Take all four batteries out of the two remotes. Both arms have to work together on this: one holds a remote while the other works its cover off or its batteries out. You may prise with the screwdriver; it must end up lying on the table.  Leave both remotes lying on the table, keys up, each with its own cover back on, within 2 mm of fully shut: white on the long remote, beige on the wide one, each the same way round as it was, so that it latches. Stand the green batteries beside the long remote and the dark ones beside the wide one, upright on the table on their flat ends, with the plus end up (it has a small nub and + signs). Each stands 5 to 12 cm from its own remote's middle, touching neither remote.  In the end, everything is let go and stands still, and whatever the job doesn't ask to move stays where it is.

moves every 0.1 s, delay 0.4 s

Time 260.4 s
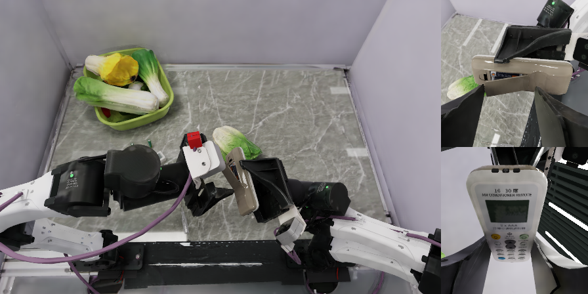C560 R509637316416449482550414512049 L505633315589524538536510407062

L502503499
L503503498
L503503497
L503503497
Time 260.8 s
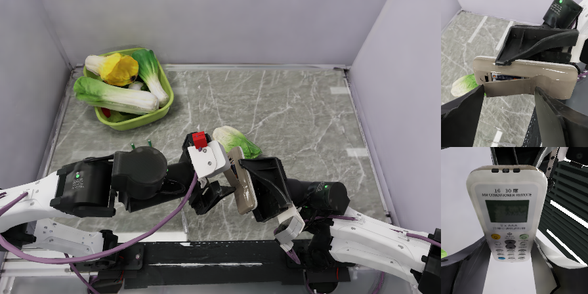C560 R508638316416449482549414512049 L506634316588525541539512409062

L503503497
L503503496
L503503497
L502503497
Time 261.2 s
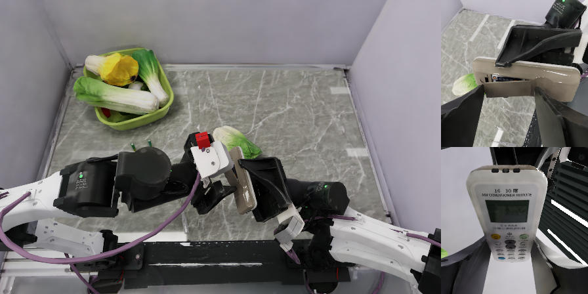C560 R508638317415450483549414513049 L506635316587526542540513409062

L502502496
L502502496499503500495
L502502497499503500495
L502503497499503500495
L503503496499503500490
L503503495499503500495
L503503495499504500490
L503503494499504500490
L503503494499504500495
